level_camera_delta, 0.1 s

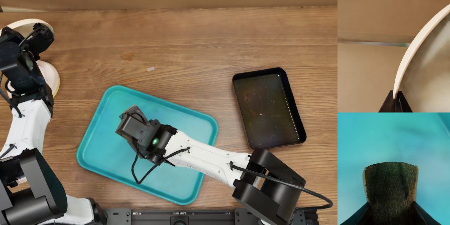R -93 833 209, -27 90 34, 78 0 63, 37. L -434 622 436, -54 11 84, 13 99 -4, 3. Camera 915, -2 95 32, 100 2 0

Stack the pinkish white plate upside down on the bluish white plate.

R425497511505521503485 L459536509508504516497
